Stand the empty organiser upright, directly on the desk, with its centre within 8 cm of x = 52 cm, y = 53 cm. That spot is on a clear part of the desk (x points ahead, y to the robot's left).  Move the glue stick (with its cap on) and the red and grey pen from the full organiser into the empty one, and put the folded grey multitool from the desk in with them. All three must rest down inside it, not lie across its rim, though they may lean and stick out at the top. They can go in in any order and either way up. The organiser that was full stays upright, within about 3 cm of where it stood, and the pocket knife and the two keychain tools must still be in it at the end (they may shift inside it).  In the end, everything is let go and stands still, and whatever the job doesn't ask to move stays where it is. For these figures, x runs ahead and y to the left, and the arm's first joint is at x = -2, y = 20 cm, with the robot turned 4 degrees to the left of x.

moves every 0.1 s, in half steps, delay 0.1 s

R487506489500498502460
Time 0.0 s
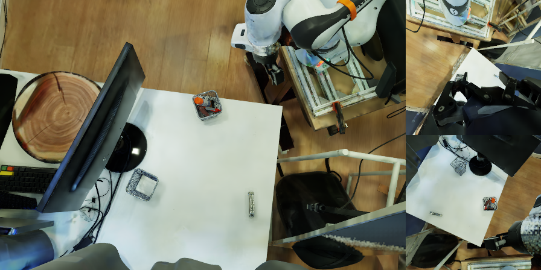C580 R544787347519597484548476416088e634704415

R476514480500496504460
R455524461499492508460
R440532447499486510460
R435536439499484510465
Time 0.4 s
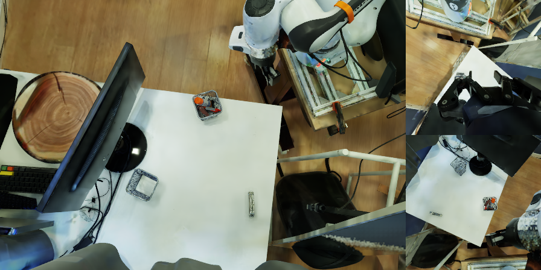C580 R540790344516597484550478416055e631702413

R430536433499484508474
R426536430499482508484
R422536428499482510494
R437526441499486508500
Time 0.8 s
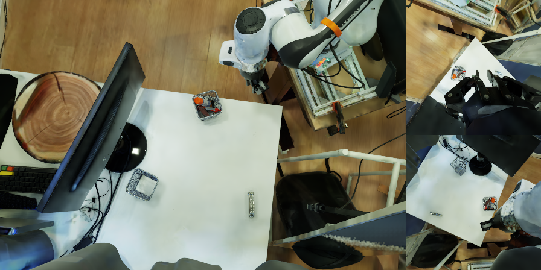C580 R531796336512598484557480420029e621698408

R437526441501486508500
R433526439499484510500
R424530434499482512500
R437526445501484508500
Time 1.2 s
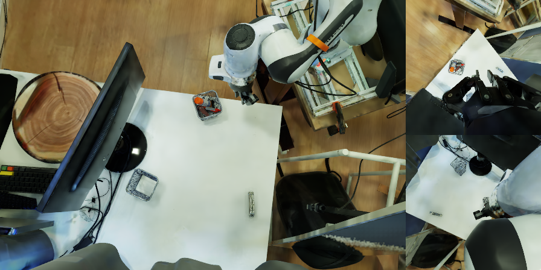C580 R522800328509598484562482423029e611695401

R435528443501484508500
R429530441501484510500
R421532436501482514500
R434526447501486512500
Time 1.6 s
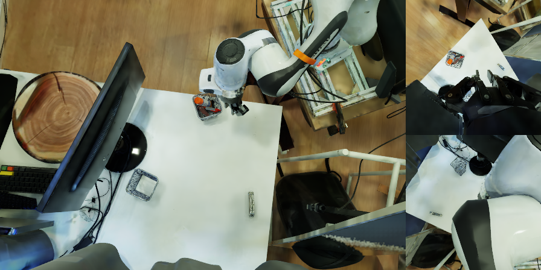C580 R514805321506599484567484427029e601695395

R433530445501484510500
R429530441501484512500
R423532436499482514500
R435526445501484512500
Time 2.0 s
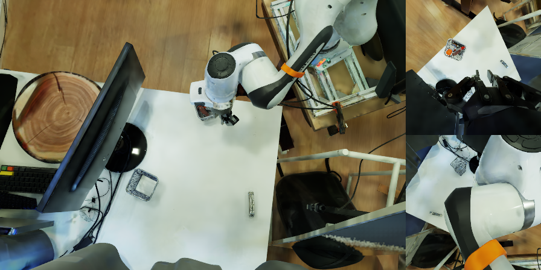C580 R505810314502599484571488431029e592696388

R433530443501484510500
R429530439501484512500
R420532434499482514500
R433526445499486512500
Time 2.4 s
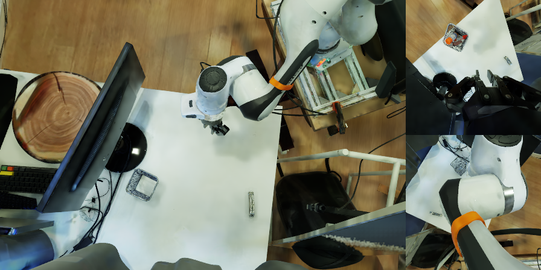C580 R497814306498599484576491435029e583698382

R433530443499486512500
R429530439501484512500
R422532434501482514500
R433526443499484512500
